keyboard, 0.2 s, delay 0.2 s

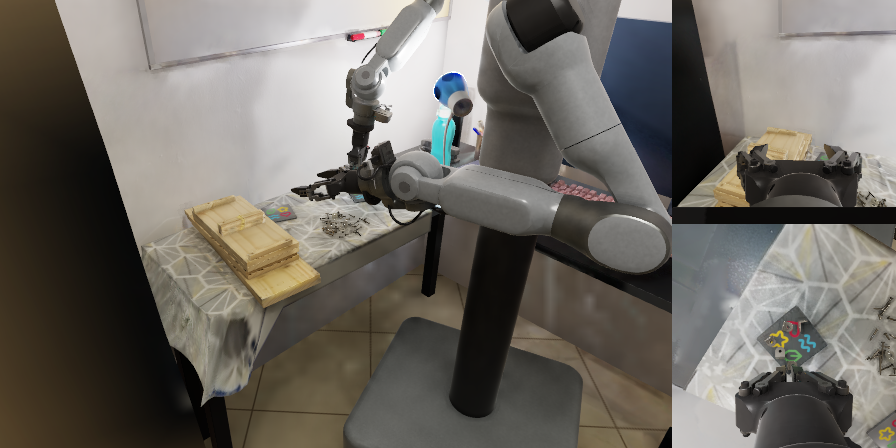R 57 646 1346, -10 99 4, -37 0 -93, 10. L -64 471 977, -76 29 58, 60 -3 80, 89. Camera 682, 0 51 86, 100 0 0

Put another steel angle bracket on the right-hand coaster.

R> a25 r2 s61 q11 l3 x1
